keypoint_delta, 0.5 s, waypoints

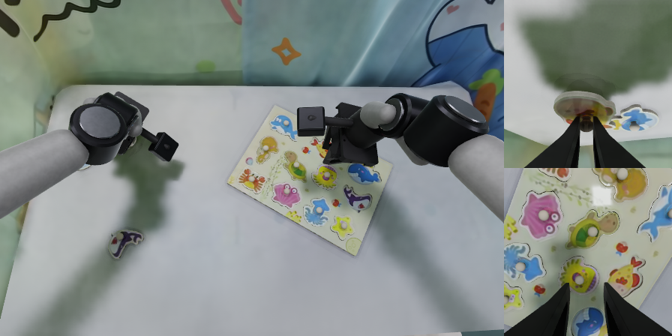R 175 511 240, -26 97 2, 4 -1 100, 28. L -243 568 295, -39 91 16, -37 1 -93, 11. Camera 607, 6 93 38, 100 -6 0

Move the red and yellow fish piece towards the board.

R500500500499500496500500505 L590490431508499526506499503
